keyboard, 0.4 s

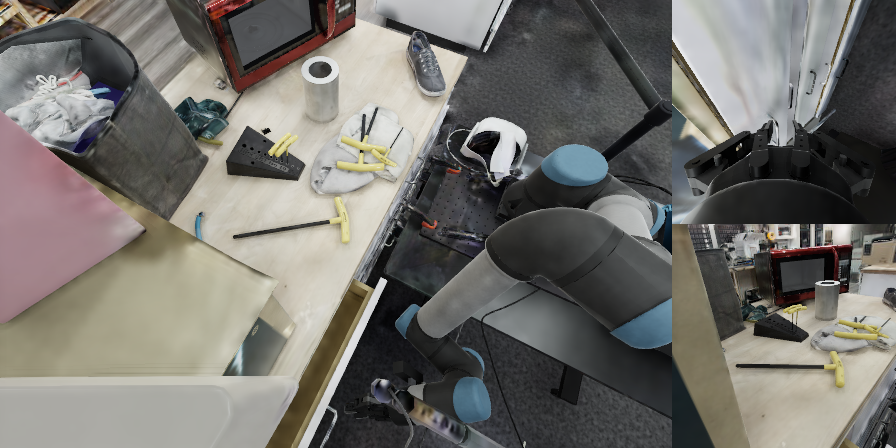R 48 900 -89, -77 62 -13, 63 71 -33, 32. Camera 798, 0 92 40, 100 0 0

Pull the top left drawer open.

> d46 r32 w91 i2 e4 l11 z30
